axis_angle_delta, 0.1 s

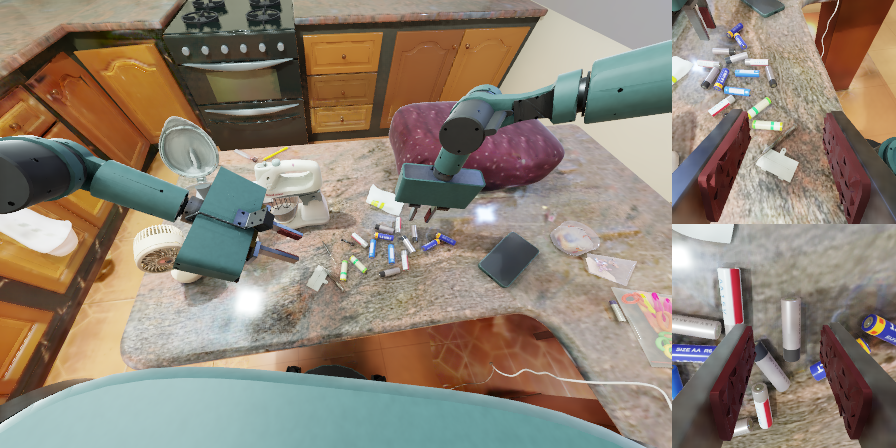R 553 -173 67, 1 0 -100, -4 -100 0, 29. L 382 94 188, 2 -81 -59, -100 -3 0, 34. Base. Head 5 57. Camera 211 7 523, 55 4 -83, 9 -100 1

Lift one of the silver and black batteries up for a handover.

right position: 0.0 0.0 0.0; gripper: 2.8
left position: -0.2 -3.4 -2.3; rotation: -0.48 0.10 -0.87 2.1; gripper: 3.3
base: 0.0 0.0 -0.1
